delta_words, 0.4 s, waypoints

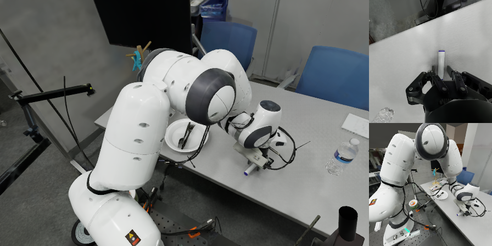R 245 846 546, -1 100 -2, -66 1 75, 46. Camera 866, -6 71 70, 100 8 0

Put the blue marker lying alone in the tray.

R right 6 down 7 away 8 tipaway 1 ccw 1 open 1
